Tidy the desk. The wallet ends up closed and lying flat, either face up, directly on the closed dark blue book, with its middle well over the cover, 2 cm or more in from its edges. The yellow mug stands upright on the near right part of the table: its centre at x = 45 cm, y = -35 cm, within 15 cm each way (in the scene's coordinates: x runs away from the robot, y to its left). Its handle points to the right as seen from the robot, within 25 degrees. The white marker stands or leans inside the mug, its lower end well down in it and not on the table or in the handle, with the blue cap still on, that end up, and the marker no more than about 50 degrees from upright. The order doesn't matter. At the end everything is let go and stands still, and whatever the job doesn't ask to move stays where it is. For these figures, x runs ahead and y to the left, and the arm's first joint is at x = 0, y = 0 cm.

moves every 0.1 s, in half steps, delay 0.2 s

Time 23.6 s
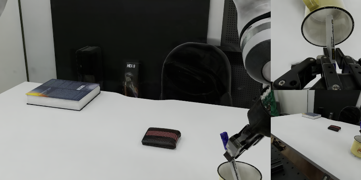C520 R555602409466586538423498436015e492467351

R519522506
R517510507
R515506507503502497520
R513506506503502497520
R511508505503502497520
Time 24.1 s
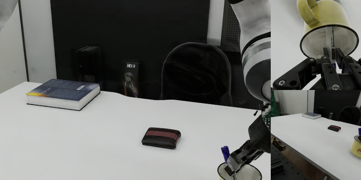C520 R556608409465586538423498436015e496471353

R507508504503502499511
R505508504
R504506501
R502504501
hold
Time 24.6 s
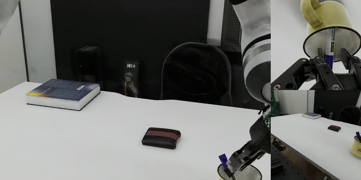C520 R557609409467586540423499437034e497471352

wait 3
R501490498
R504480495
R506464495
R506446494498498499500
R495434511494492498540
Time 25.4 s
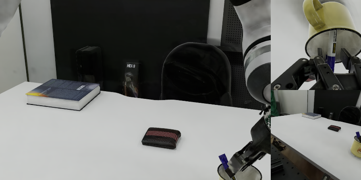C520 R558609410467586540423500437034e497472352

R483426528490488499540
R462438564484480497540
R445454596478474495538
R431480627475468494526
R424502646472466496514
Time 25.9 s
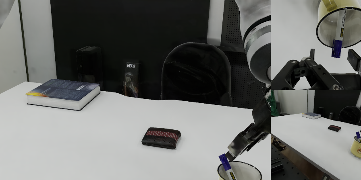C520 R559600416467587538427502432065e494470354

R426520653472464496500
R434534653471464497500
R443548652473464498500
R452554650473464500500
R457558648473466500500
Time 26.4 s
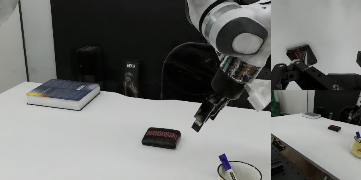C520 R543599446464591520444496417084e490475367

R461560647473466500500
R470558631475470499500
R479554615478474497500
R493546584482482497500
R503536557485488495500
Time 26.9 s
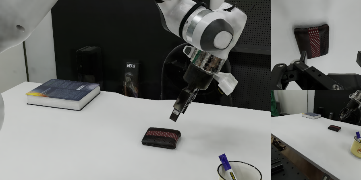C520 R530607474459591501464485408084e492495385

R512522529487496494500
R515510511490498493500
R515500498490500493500
R511496493490500493500
R507494492490500493500
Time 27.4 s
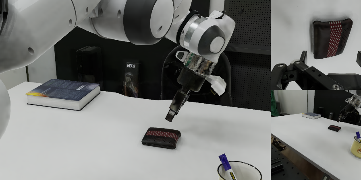C520 R528613485458591495471482406084e492514393

R505498489490500493500
R502500492491500495500
R499502496495500496500
hold
hold
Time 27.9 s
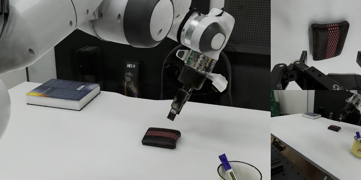C520 R530612484461592492471479407084e492515393

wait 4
R502510501
R502520501
R500546500
R499566502
R497572497500502500500
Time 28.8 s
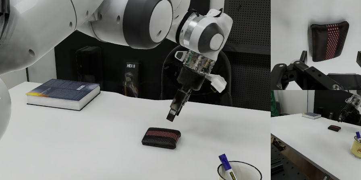C520 R529614483461592491470478407084e492517394

R495568494
R495550490503502499500
R492532485503504499500
R488516477503508499500
R483506467500512500500
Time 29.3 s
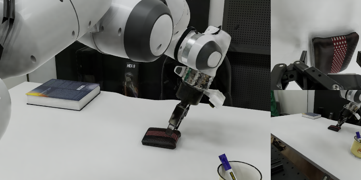C520 R529626482461592491469478408084e492521394

R480496464499514502500
R476492463499514504500
R476496468500512506500
R477496474502510507500
R479498481502508507500
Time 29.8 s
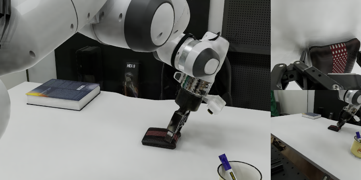C520 R529629480463593493463479409084e492517393

R480502483502506507500
R480504483500506506500
R480506483500506506500
R480506483500506506500
R480506483500504506500
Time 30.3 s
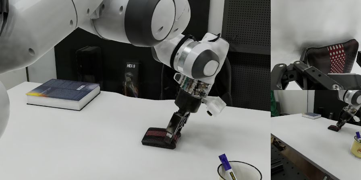C520 R528630479463593495462480410084e493515393

R480506483500504506500
R480506483500504506500
R480506483500504506500
R483506482498502506500
R483506482
R486506485
R490506491
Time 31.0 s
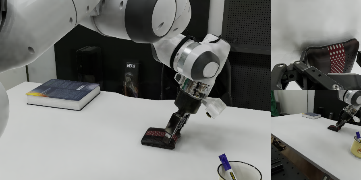C520 R527630479462592497459480411084e493513392

R494506494
R497506497
R499508497
R499508497
R499508497
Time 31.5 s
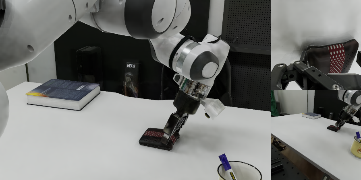C520 R526630477461592496459479411084e493511392

R499508497
R499508497
R499508497
R499508497
R499508497
R499508497
R499508496
R497510495502498501500
R497514491504498499500
R495518488507498498500
R495522484512496495500
R495526482517496493500
R493528481519496491500
R493530481522498490500
R495530484519498491500
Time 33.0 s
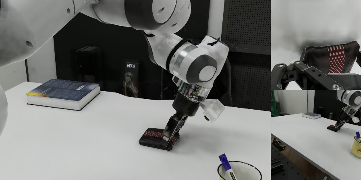C520 R526631477464593503459487410084e493507390

R495530484515498492500
R497524489509496497500
R497520491
R498508493500496500460
R501498498500496500460
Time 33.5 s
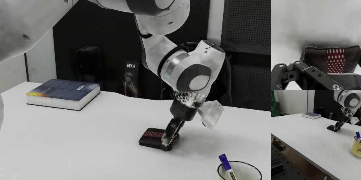C520 R526632477469594514458499409085e494501387

R499476502500498500460
R498458506500498500460
R483436520501506498460
R474414538501514496460
R452402567500528494490
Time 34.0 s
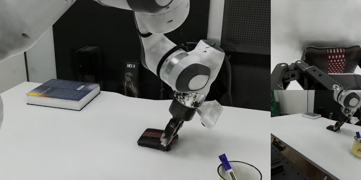C520 R525631476468594513459499409081e493499387

R433400588501540490490
R413410607504550489490
R400422614504556489490
R397432617505560489490
R401436616507562490490
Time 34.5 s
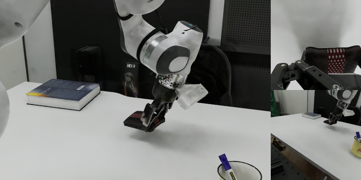C520 R512619487473595518441499419081e485491388

R407440620509562492490
R408440622511562493490
R407440624512562495490
R406440630516562496490
R401442637518562497490
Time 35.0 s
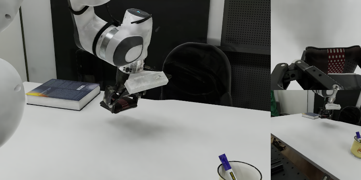C520 R489613505486595527415503447081e468487394

R399442645520560498490
R397450652523560501490
R394458660525558499490
R393468664527558500490
R390476667529556501490
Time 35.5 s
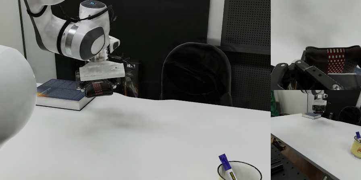C520 R468606521498593536401504485081e449489400

R394478660529550501490
R397480652529542501490
R416480629525530499490
R432480607520520498490
R454476582514510496490
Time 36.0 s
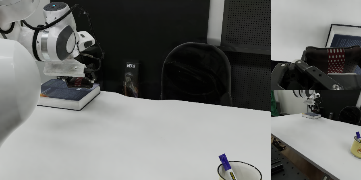C520 R450606540511589545402500522081e432502405

R466474563511502497490
R471470552509498497490
R472470544508496496490
R471468541508496496490
R471470539508496496490
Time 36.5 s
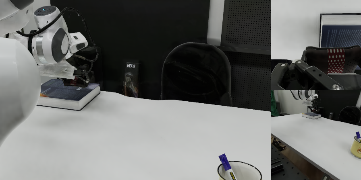C520 R447607547514587548405499530081e428512407

R471468541508494496490
R471466539509494497490
R472462535509496499490
R479462529507496498490
R488468519
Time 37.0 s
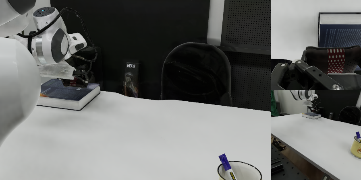C520 R445607549515586548404500529081e428514408

R497480510
R504492501
R505500497
R506504495
R504504495
